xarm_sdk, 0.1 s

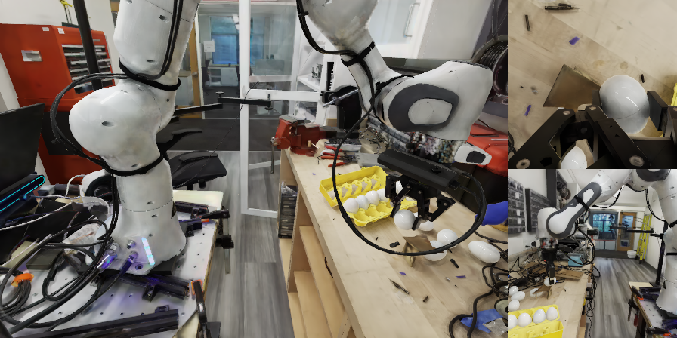R 605 -14 107, -3 2 -100, -50 86 3, 49. Camera 220 -484 467, 3 90 -44, 100 -3 2
arm.set_servo_cartesian([604.7, -13.7, 107.1, 178.0, -0.9, -149.8])
arm.set_gripper_position(471)

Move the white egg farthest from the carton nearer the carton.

arm.set_servo_cartesian([559.0, -7.8, 97.6, 179.7, -0.1, -143.5])
arm.set_gripper_position(290)
